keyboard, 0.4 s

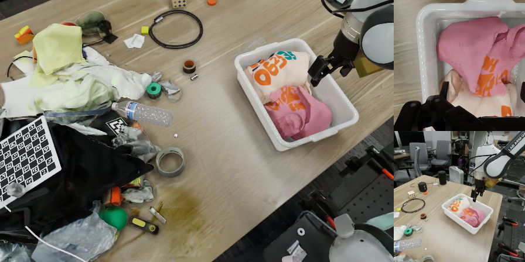R 348 585 450, 2 100 -1, -93 2 -37, 86. Camera 794, 0 89 45, 100 0 0

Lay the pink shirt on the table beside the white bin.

> a5 f9
